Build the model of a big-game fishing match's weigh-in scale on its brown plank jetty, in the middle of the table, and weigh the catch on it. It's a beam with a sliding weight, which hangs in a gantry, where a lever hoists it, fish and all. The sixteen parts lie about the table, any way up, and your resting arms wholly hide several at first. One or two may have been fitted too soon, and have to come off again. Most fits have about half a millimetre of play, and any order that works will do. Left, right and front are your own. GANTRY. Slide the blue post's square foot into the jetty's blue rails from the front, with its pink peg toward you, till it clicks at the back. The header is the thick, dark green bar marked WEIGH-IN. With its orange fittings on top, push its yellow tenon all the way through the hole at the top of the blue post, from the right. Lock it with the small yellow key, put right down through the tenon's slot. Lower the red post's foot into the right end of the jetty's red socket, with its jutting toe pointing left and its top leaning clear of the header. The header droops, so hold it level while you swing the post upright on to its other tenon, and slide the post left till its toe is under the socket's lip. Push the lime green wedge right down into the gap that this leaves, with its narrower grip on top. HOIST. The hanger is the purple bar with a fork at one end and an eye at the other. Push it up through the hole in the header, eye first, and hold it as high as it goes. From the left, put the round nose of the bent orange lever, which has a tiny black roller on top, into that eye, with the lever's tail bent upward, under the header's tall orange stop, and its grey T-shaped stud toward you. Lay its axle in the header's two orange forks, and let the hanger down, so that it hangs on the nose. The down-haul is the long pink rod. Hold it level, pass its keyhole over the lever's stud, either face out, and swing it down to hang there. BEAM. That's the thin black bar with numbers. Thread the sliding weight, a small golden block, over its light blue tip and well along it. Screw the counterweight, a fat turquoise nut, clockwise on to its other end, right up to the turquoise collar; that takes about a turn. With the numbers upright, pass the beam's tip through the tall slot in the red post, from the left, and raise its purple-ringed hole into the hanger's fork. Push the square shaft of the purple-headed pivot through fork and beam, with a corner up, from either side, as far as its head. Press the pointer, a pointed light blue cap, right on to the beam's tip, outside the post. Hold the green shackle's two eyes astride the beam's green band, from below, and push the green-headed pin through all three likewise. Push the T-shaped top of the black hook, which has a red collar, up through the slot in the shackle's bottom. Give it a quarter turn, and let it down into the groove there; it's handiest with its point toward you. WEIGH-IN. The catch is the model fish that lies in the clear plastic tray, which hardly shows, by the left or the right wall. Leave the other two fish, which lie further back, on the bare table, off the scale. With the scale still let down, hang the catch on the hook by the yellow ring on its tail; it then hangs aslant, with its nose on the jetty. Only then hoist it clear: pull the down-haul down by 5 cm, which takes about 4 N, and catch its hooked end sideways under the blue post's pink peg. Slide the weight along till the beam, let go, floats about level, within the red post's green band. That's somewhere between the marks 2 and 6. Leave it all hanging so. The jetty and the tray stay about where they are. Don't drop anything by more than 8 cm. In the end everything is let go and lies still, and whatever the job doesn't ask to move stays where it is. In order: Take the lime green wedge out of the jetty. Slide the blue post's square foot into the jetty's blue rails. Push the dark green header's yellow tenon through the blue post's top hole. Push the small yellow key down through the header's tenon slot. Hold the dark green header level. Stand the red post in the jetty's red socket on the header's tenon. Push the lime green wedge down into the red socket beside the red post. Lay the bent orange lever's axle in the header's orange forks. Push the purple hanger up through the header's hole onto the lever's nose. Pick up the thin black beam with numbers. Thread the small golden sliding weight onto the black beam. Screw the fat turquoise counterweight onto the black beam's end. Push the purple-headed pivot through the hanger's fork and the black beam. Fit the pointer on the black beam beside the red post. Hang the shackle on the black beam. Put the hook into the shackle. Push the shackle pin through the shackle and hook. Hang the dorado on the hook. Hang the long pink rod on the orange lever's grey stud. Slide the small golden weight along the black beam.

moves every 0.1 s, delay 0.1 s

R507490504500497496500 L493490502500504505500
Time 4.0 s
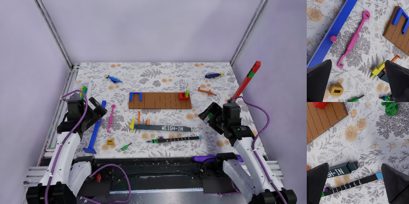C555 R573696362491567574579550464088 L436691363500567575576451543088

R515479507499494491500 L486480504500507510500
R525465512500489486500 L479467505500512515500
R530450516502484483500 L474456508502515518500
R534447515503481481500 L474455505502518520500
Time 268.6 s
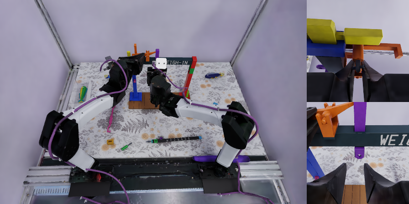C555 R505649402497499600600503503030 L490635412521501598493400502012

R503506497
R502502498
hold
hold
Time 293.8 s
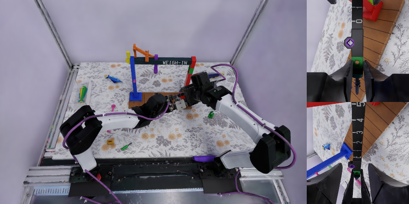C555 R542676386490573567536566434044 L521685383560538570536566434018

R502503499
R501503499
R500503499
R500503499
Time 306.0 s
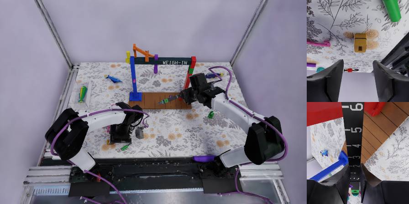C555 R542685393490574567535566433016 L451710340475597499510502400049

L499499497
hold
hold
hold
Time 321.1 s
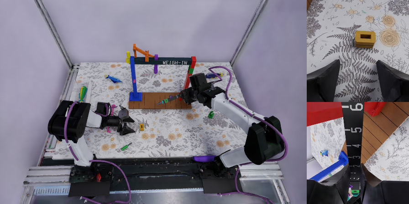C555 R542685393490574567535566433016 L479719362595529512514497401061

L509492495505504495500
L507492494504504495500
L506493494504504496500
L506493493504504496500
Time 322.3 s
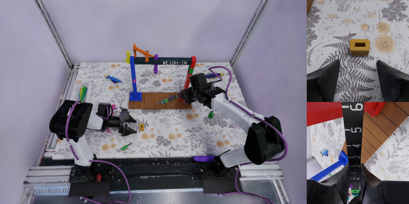C555 R542685393490574567535566433016 L481717361597524510510501401061

hold
L506502501
L513503501
L512504501
L512507501498497502500
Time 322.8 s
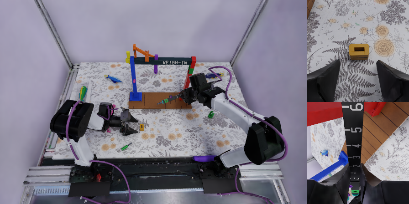C555 R542685393490574567535566433016 L485716360597522506506503400061

L509509504497495503500
L509509506498494503500
L506509506498494503500
L505509507498494503500
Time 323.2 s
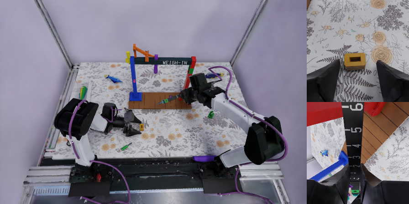C555 R542685393490574567535566433016 L488717359597522505505503400061

L504508507498493503500
L505509507498494503500
L506509507498494503500
L506509506498494503500
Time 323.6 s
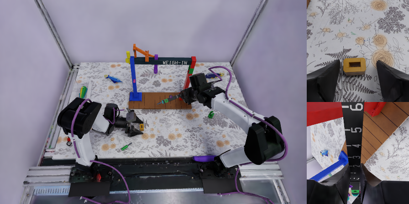C555 R542685393490574567535566433016 L491718360597522506505502400061

L503507507499494503500
L500506508499494503500
L498506508499494503500
L498506508499494503500
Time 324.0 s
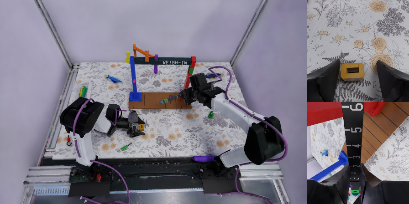C555 R542685393490574567535566433016 L492718359597522506505502400061

L497506507499494503500
L497506508499494503500
L497506506498495503500
L498505503498497502500
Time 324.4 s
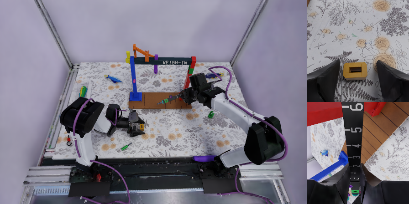C555 R542685393490574567535566433016 L492719361597524509509502400061

L499503501
hold
hold
L500501500500500500460
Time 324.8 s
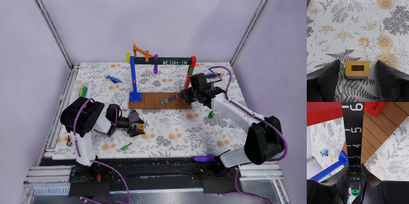C555 R542685393490574567535566433016 L492720361596525510510501401061

L500501500500500500460
L500500500500500500460
L500500499500500500467
L500501499500500500467
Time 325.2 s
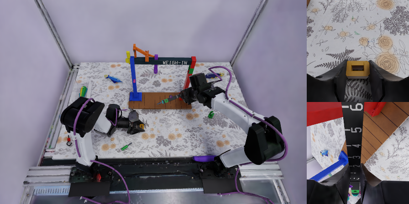C555 R542685393490574567535566433016 L492720361596525510510501401034

L500501499500500500467
hold
hold
hold
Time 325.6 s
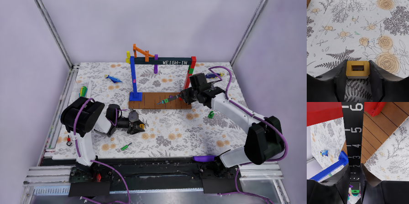C555 R542685393490574567535566433016 L492720361596525510510501401034

hold
R495498491502493503490 L499486500498500500490
R489497483504486506490 L499470501497500500490
R489497483504486506490 L499471500497500500490
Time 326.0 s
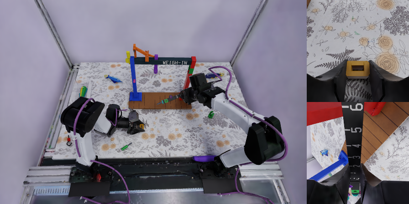C555 R541685392487574566536566434016 L491719360596526510511499401034

R485494479506482508490 L500460506492499497490
R481490479508479509490 L499459511484497494490
R478491474509476511490 L498455513477496493490
R477490471510474512490 L497448512474496491490
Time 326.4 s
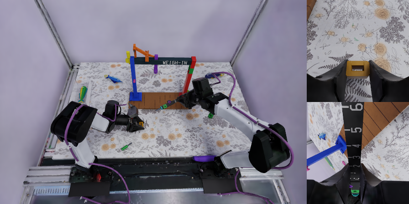C555 R537685384471570565541570442016 L491711363596526512515489402034

R476488471511472512490 L498444509473497489490
R475487471511471513490 L499444506472498489490
R474487470511471513490 L498444504472498489490
R473487469511470513490 L498443504472499489490
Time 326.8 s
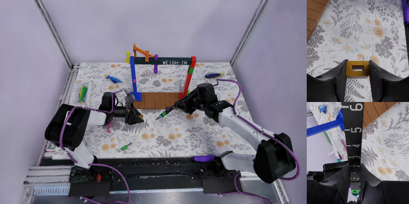C555 R532684376450562560545578457016 L490699367597521513520463409034

R473487468512470513490 L497441505472499488490
R474486467512470514490 L497440506473499488490
R475486466512470514490 L496440506473498488490
R476485465512470514490 L496438505474498489490
